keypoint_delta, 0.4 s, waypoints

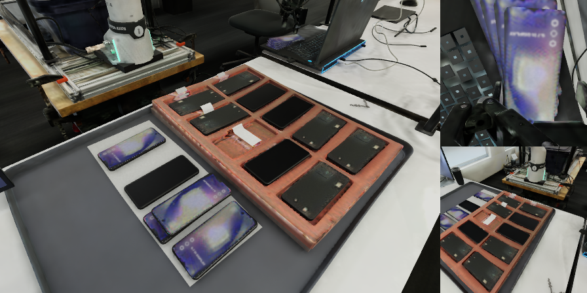R 306 383 1135, -2 100 -1, -41 0 91, 80. Camera 466, 1 69 72, 100 -2 0

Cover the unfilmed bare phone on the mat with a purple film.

R510525502506501499504501507
